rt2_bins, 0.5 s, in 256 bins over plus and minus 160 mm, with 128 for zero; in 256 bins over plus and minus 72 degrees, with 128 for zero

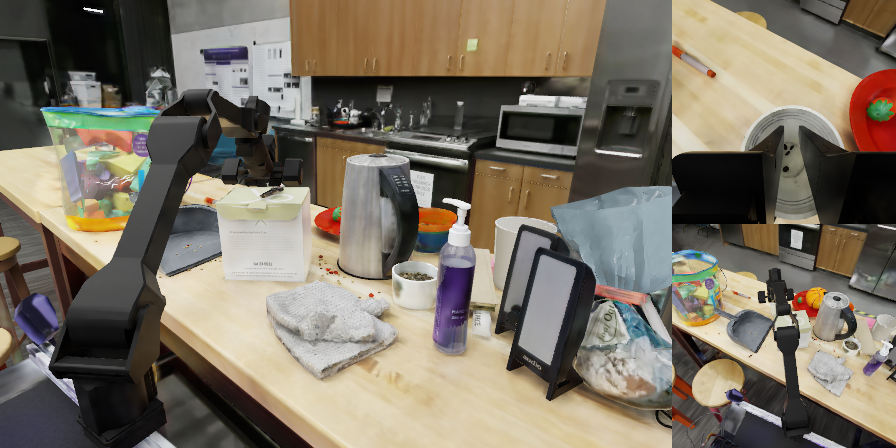R 569 309 109, 62 32 -72, 47 -88 1, 13. Camera -163 -399 362, 78 54 -33, 57 -82 -1

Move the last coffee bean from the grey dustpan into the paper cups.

0 107 117 155 127 131 128 107
